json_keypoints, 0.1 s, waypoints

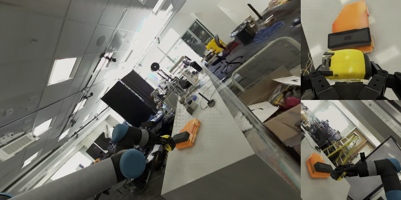R 557 176 115, 48 24 -85, 5 -97 -24, 76. Camera 295 -435 386, 54 84 -7, 52 -40 -75
{"arm": {"points": [500.0, 147.7, 216.3, 554.9, 222.5, 126.3, 559.2, 129.2, 102.9]}}

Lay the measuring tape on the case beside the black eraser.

{"arm": {"points": [594.0, 144.7, 251.7, 631.5, 206.6, 152.0, 608.4, 160.0, 130.3]}}
